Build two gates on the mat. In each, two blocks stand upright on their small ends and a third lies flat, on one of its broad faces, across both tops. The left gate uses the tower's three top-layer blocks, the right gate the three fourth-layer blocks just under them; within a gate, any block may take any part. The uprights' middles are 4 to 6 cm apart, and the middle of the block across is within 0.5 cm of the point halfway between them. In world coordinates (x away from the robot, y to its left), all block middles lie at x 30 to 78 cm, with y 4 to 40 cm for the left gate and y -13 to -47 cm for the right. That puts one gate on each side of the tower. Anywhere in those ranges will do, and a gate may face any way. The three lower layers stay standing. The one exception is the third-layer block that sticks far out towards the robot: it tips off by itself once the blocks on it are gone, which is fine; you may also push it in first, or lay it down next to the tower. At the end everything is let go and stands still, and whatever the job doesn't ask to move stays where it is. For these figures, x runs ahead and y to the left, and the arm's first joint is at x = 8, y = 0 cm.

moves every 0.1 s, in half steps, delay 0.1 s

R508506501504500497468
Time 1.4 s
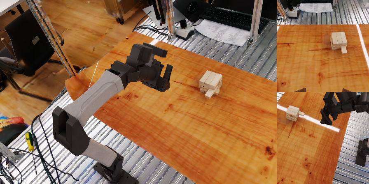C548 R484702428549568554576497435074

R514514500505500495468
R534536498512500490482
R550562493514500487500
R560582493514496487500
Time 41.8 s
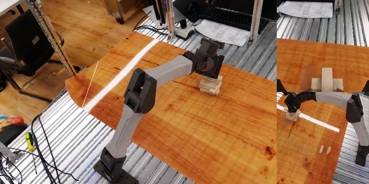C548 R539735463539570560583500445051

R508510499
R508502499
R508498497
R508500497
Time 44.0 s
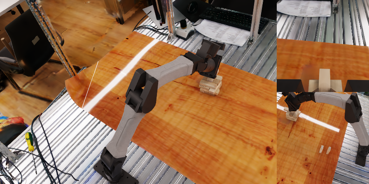C548 R540737463541570559583499444021

R500502498500500500504
R498482498
R498464498
R493418495
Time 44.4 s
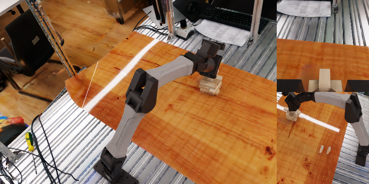C548 R540736463541570559583499444020

R490374490
R468362477500498500500
R440376462
R409424445492496510500
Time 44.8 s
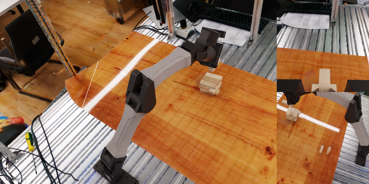C548 R540719463543567560583498444020

R394436442493496507500
R396440450
R403448458
R410456463505498495500
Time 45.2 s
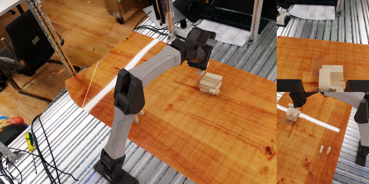C548 R526716456537573557584500445020

R414466464507498493500
R441462478510500490500
R446458481512500488500
R442456482514500487500
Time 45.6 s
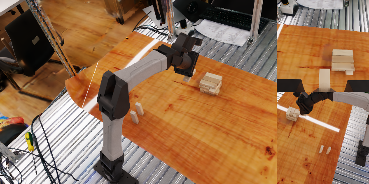C548 R512717450534575557585501447020

R426462475512500488500
R442458480512500488500
R442458482512502488500
R442464480512502488500
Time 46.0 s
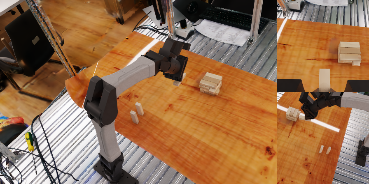C548 R501717447534575557586501448020

R426476471511502492500
R441474476509502492500
R443472478511502492500
R439474476511502492500
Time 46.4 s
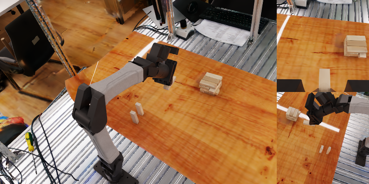C548 R491717443534574558586500449020

R423484467509502492500
R441482474509502494500
R443482476509502494500
R440488472509504494500
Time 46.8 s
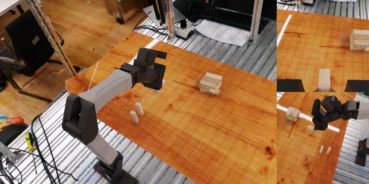C548 R480717440534573559587500450020

R423496465507502495500
R438492472507502495500
R444494471507504495500
R441504468506506497500
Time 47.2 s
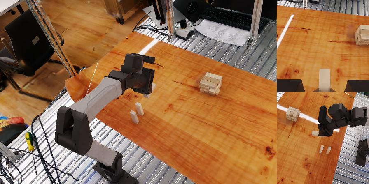C548 R469718436534572561588499452020

R426514460506504497500
R446506469506504497500
R456506471506506497500
R464508472506508499500
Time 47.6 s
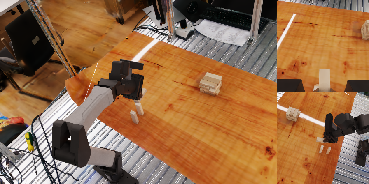C548 R458720433534571562588498453020

R460518469504506499500
R469512475504506499500
R480510479504506499500
R485510482504506499500
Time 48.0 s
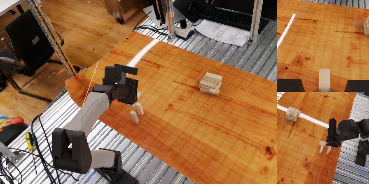C548 R452723431534571561588498453020

R486514480504506499500
R489506486506504499500
R496504491506504499500
R501504494508504497500
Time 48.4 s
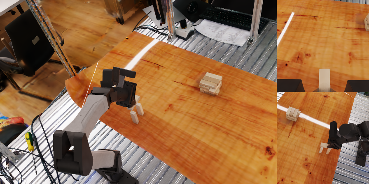C548 R450726429535572560587498451020

R501508494508502497500
R499510496508502499500
R500506498510502498500
R500496502512502498500
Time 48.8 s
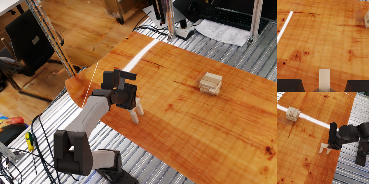C548 R450729428535573558587497451020

R500492502510502498500
R500488502510500498500
R500490500509500496500
R500490500509500496500
R500490500509500496500
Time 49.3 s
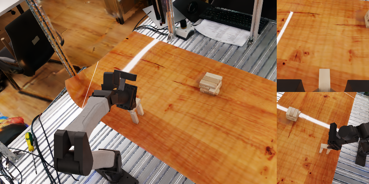C548 R450729428536572559587497451020

R500492500508500499500
R500494500
hold
hold
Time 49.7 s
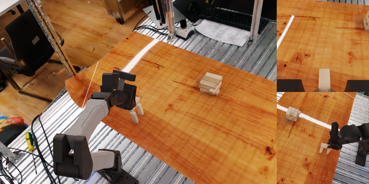C548 R450728428536570562587498451020

hold
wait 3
R502508498
R504512497
R504518499
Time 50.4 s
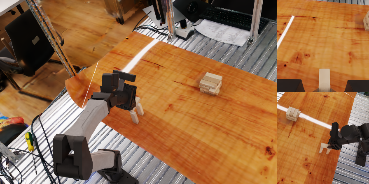C548 R450729428536570562587498451020

R502516502500500500500
R503512504
R503512504
R503508504
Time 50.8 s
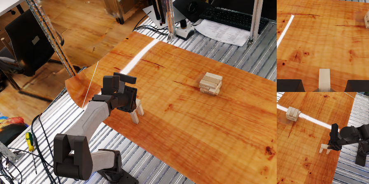C548 R450731428536570562587498451020

R503506504
R503502504
R503502504
hold
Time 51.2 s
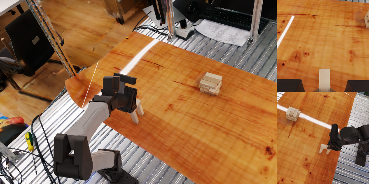C548 R450732428536569562587499451020

R502504502
R502504500
R502504500
R502504500
R500504500
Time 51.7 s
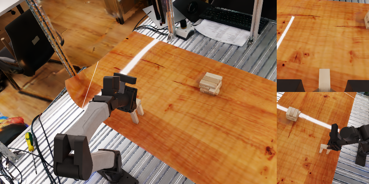C548 R450731428537569562587499450020

R500504500
hold
hold
hold
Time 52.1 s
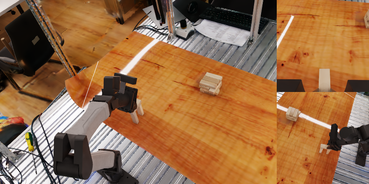C548 R450732428537570562587498450020

R500500500500500500523
R500500500500500500523
R500500500500500500515
hold
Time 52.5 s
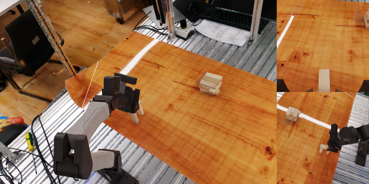C548 R450732428537570562587498450043

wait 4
R500492500
R500482500
R500462502500502498500
R502440502501504494500
R517428513504510489500
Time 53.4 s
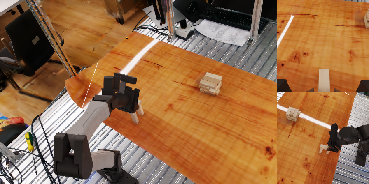C548 R451731428537570562587498450042

R531430517505520483500
R549456526504530479500
R563476533502536477500
R556484531505532481500
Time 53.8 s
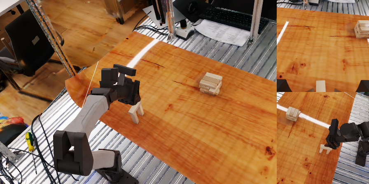C548 R456723432547565560582493443042

R563478544511534482500
R571468554518536478500
R576470564520536478500
R583472564522538478500
